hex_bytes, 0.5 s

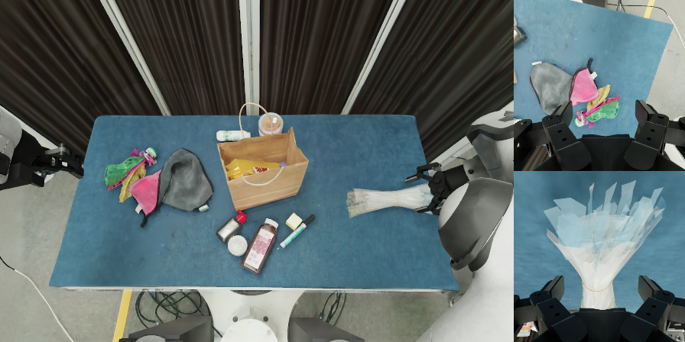R 455 826 270, -63 78 -7, 10 -2 -100, 85. L -418 539 220, 0 100 0, -97 0 -23, 72. Camera 885, -2 92 39, 100 2 0

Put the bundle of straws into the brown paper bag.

86A800886800800800016800800800800800800270
